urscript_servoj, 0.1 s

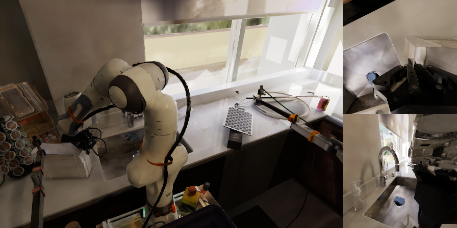R joints 13 -7 22 -143 2 138 54, 380 269 154, 1 1 -100, 35 94 1, 4. Camera -554 176 904, 78 -33 -53, -38 -92 0
servoj([0.2337, -0.1149, 0.3853, -2.4893, 0.0342, 2.4005, 0.9381])
rq_move(242)

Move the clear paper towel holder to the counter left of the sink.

servoj([0.2332, -0.1147, 0.3846, -2.4946, 0.0329, 2.3979, 0.9347])
rq_move(254)
